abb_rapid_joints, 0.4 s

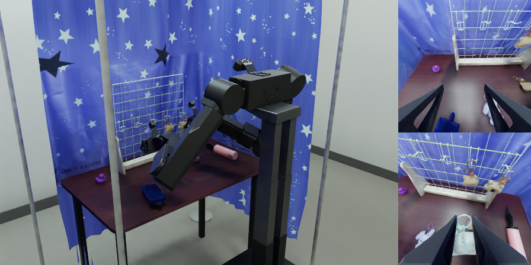R joints -20 0 39 -102 4 -27 67, 476 -2 238, 81 15 -57, 20 -98 3, 29. L joints 5 -44 -32 116 37 41 -32, 430 281 208, 89 0 -46, 0 -100 0, 79. Camera -984 1163 881, 72 -61 -34, -65 -76 0
T_ROB_R: MoveAbsJ [-20.1,-0.4,39.2,-101.9,3.9,-27.2,66.6], vmax, fine, tool0;
T_ROB_R: g_MoveTo 29.2;
T_ROB_L: MoveAbsJ [5.5,-44.3,-32.3,116.4,37.0,40.6,-31.6], vmax, fine, tool0;
T_ROB_L: g_MoveTo 79.0;

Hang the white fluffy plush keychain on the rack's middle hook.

T_ROB_R: MoveAbsJ [-26.4,-4.2,41.7,-92.8,2.8,-23.7,56.2], vmax, fine, tool0;
T_ROB_R: g_MoveTo 26.3;
T_ROB_L: g_MoveTo 80.3;
